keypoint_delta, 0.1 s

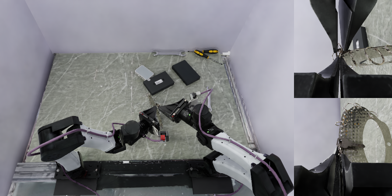R 88 779 416, -69 21 69, 28 96 -2, 10. L 54 784 412, 73 8 68, 15 95 -27, 1. Camera 957, 2 86 52, 100 -2 0

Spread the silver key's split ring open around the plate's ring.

R501501499498500499501510498 L500500500500496501501505499
